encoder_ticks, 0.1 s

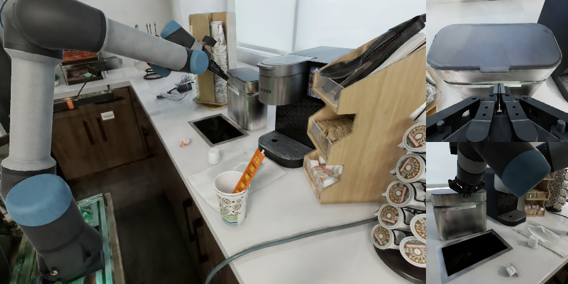R joints -155 -66 89 -154 -112 24, 669 359 229, 70 -9 -71, -13 -99 0, 1. Camera 211 -548 497, 33 80 -50, 90 -43 -9
286,1301,3063,299,771,2324,1

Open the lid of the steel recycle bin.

285,1324,3041,301,771,2323,0
